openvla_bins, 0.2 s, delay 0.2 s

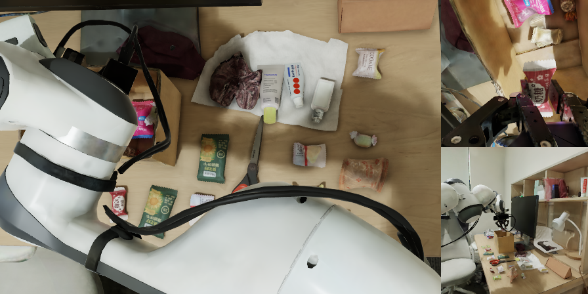R -234 -79 742, -5 -7 100, -40 92 4, 28. Camera 868, -15 -17 -97

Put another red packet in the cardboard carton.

142 131 126 127 129 127 201
